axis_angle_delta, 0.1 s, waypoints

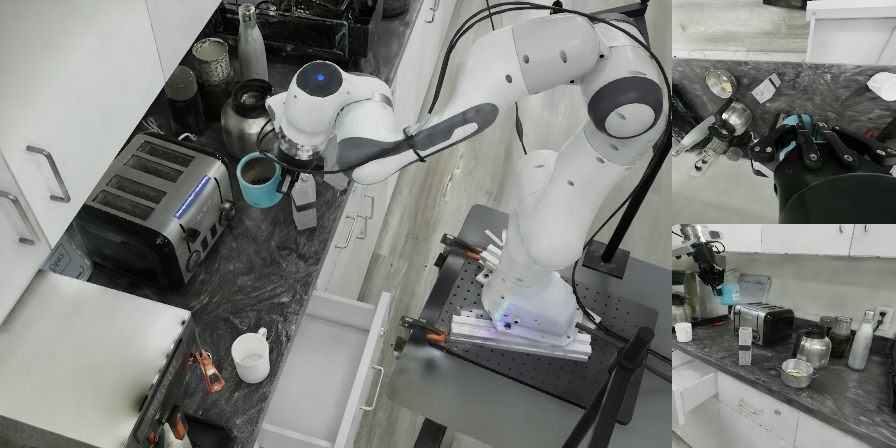R 471 163 276, 27 -11 -96, -16 97 -16, 15. Camera -20 952 1315, 27 -56 -78, -90 -44 0

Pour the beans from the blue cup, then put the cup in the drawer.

position: 1.7 -8.1 1.0; rotation: -0.62 0.15 0.77 14.8; gripper: 0.0
